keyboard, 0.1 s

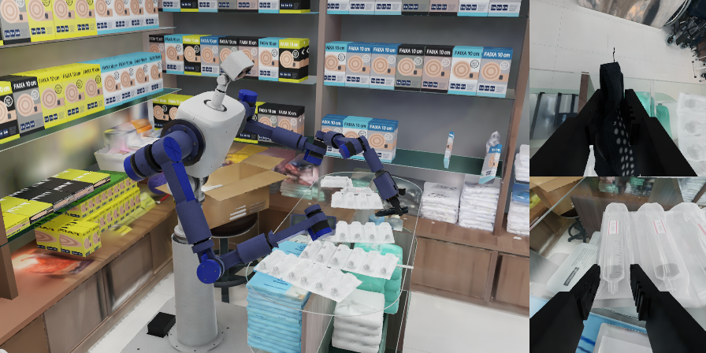R 178 804 1615, 11 64 76, 99 0 -14, 26. L 487 734 1642, 45 80 -39, -34 -25 -91, 18. Base. Camera 827, 0 34 94, 100 0 0

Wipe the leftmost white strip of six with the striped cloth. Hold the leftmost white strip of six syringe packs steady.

R> x3 L> d8 f4 w31 i3 e4 j1 x18
